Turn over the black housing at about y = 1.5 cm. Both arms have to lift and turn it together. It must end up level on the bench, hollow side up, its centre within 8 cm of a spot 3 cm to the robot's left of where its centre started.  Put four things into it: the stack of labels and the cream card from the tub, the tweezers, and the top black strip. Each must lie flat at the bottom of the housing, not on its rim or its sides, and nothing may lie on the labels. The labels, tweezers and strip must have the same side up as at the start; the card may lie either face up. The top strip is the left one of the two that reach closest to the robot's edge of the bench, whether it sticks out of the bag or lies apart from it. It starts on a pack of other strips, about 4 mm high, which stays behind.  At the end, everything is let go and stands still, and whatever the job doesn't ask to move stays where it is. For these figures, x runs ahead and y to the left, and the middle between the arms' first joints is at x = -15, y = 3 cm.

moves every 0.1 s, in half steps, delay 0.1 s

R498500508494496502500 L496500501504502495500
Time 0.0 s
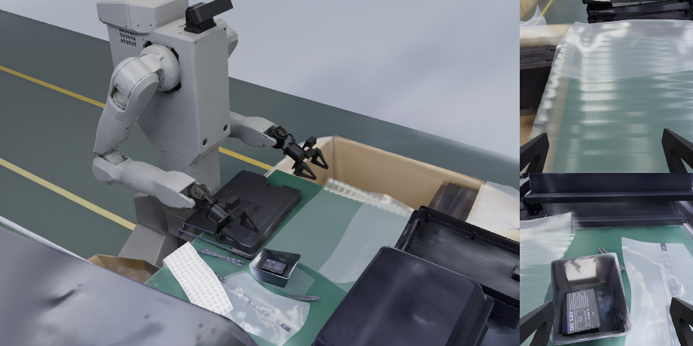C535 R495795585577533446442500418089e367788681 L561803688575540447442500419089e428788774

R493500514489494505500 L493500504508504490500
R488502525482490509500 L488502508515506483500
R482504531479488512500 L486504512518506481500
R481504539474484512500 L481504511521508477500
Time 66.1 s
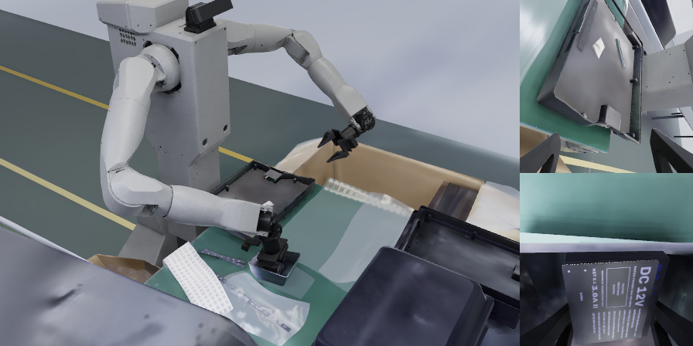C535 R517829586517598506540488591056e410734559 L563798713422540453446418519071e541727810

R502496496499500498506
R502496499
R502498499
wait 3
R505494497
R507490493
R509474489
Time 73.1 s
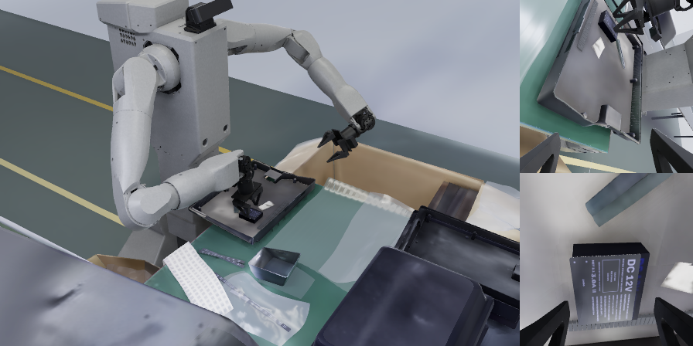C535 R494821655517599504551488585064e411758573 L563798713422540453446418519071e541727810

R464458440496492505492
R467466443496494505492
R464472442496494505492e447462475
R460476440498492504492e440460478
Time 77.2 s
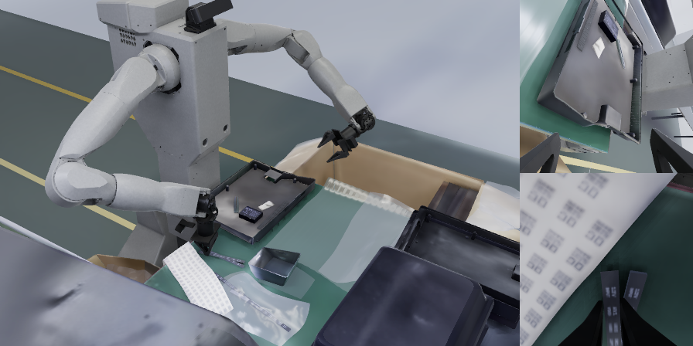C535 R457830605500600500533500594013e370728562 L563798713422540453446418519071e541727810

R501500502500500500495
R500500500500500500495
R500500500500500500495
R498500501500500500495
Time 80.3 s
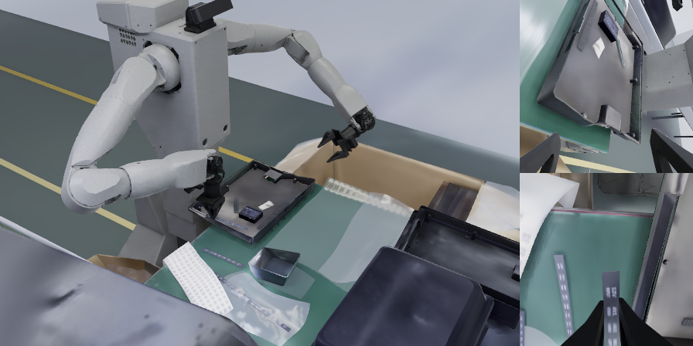C535 R463808630500600498549502587011e382734561 L563798713422540453446418519071e541727810

R511514563503504501500
R511522560500510500500
R516528578503510501500
R513518563504504499500
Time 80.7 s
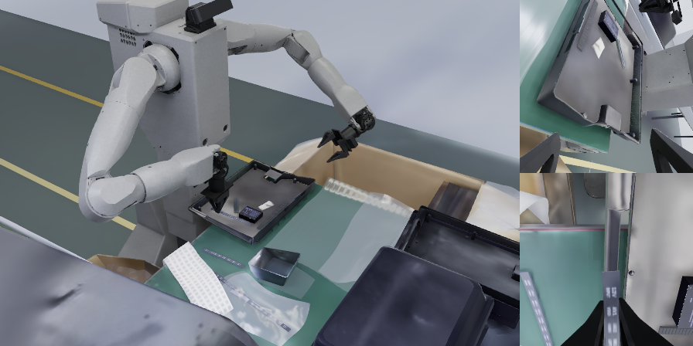C535 R466811641500600498554501584011e390744565 L563798713422540453446418519071e541727810

R512528550502502499500
R508542540500506500500
R504546543501506502500
R505528540
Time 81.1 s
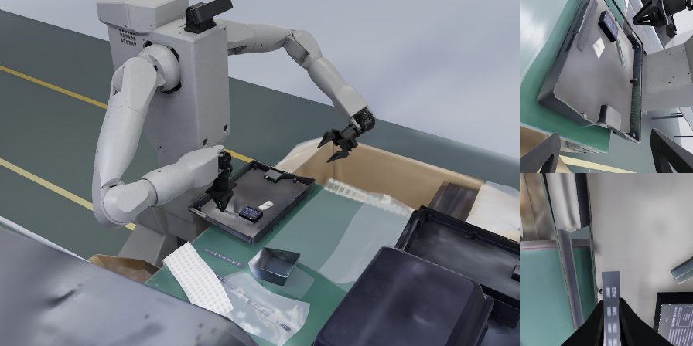C535 R468818650500600498558501582011e397753569 L563798713422540453446418519071e541727810

R504526524
R503528512
R500530507
R498522511
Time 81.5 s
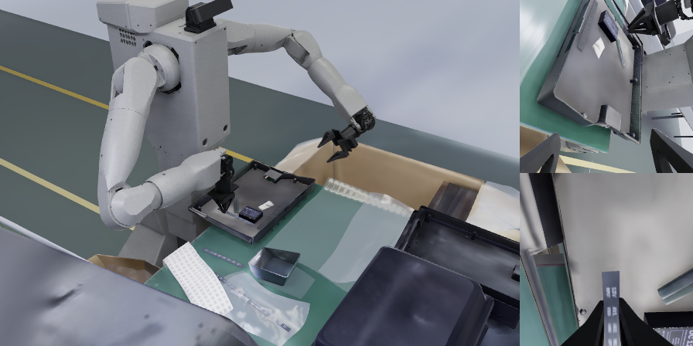C535 R469823654500600499558500581011e399757572 L563798713422540453446418519071e541727810

R501516512
R501514512
R498516508501502502500
R498516508e493516514
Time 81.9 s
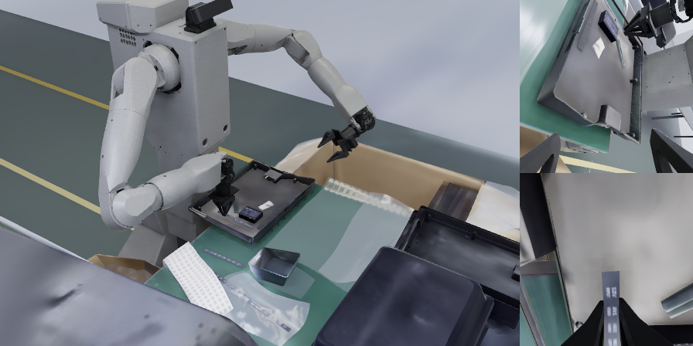C535 R469827655500600499559501581011e399758573 L563798713422540453446418519071e541727810

R499516510e493518514
R497510509500498500514
R496504508500498500513
R499500506502498499507
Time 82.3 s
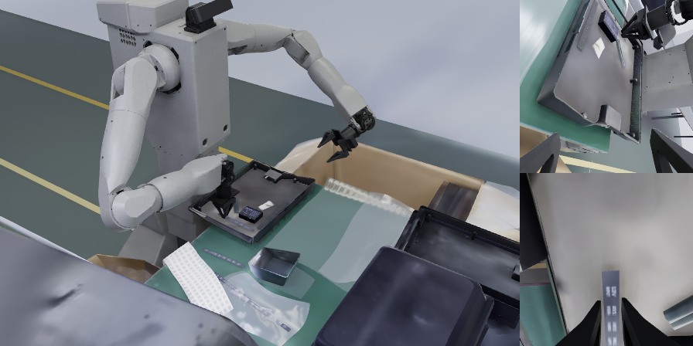C535 R469829655500600499559501580019e399760575 L563798713422540453446418519071e541727810

R499500506
R499500506
R499500506
R498500504
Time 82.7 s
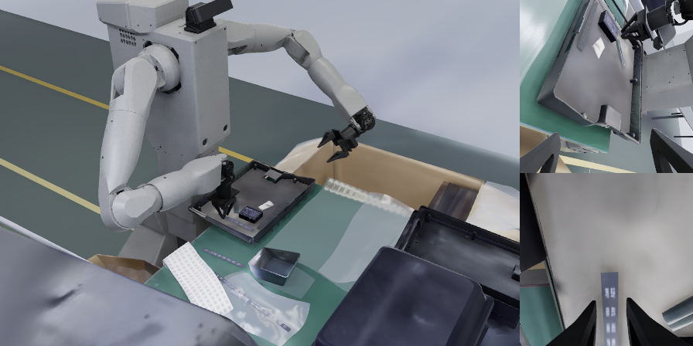C535 R469829655500600499559501581023e398760575 L563798713422540453446418519071e541727810

hold
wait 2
R500484500
R500468500
R501446494
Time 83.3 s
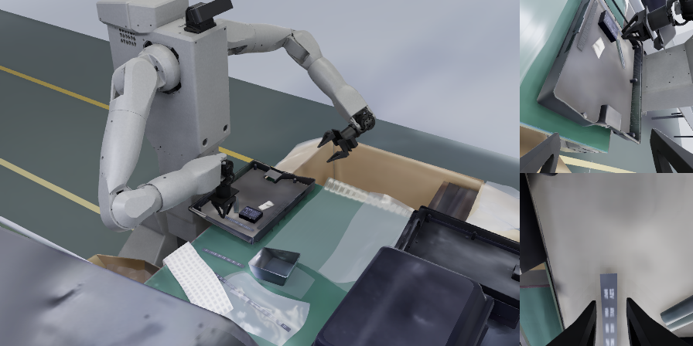C535 R469828656500600500559500581023e398760575 L563798713422540453446418519071e541727810

R502434489
R502424467
R499420452
R498426443
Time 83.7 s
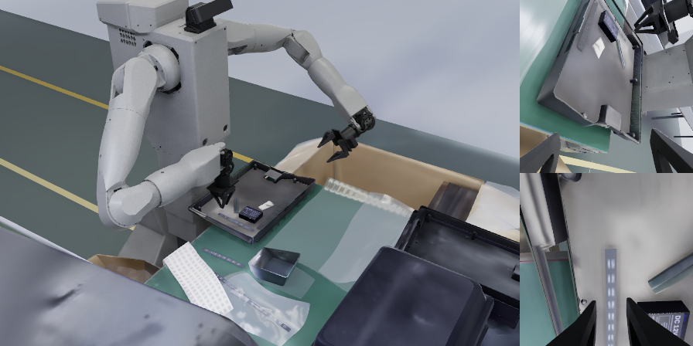C535 R469815654500600501558499581023e398756571 L563798713422540453446418519071e541727810

R498434446e489436459
R497448459e496444465
R503454464
R504474478
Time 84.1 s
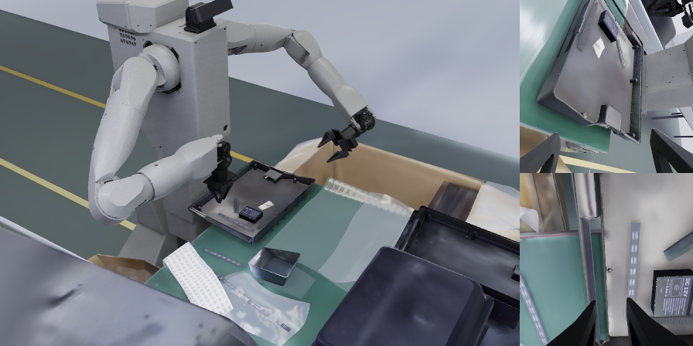C535 R468803645499600500558500581023e396746565 L563798713422540453446418519071e541727810

R501490490
hold
hold
hold
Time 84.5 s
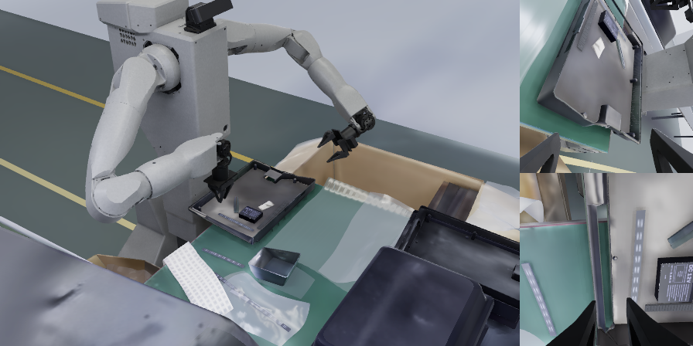C535 R469801643501600499559500581023e395743563 L563798713422540453446418519071e541727810

hold
hold
hold
hold
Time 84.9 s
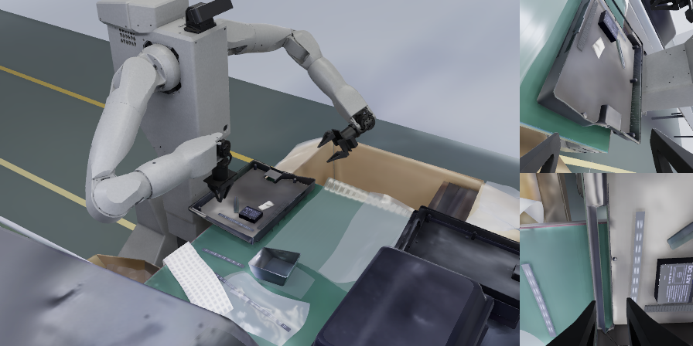C535 R468801643500600500559500581023e395743563 L563798713422540453446418519071e541727810

hold
hold
hold
hold
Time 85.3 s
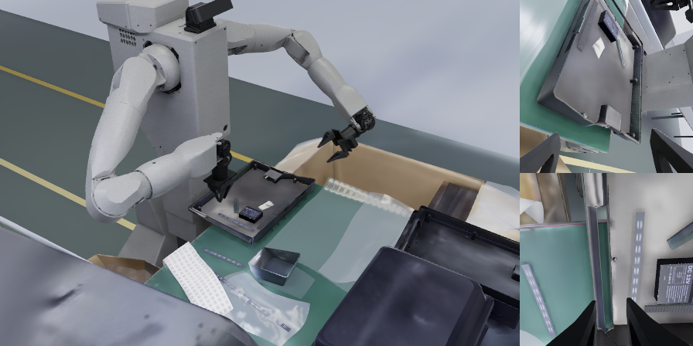C535 R468801643500600500559500581023e395743563 L563798713422540453446418519071e541727810

hold
hold
hold
hold
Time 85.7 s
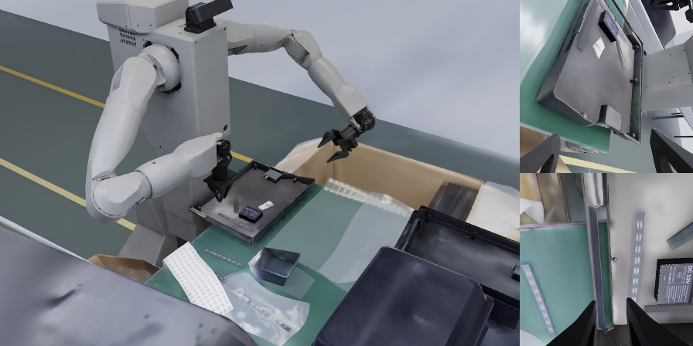C535 R468801643500600500559500581023e395743563 L563798713422540453446418519071e541727810

done
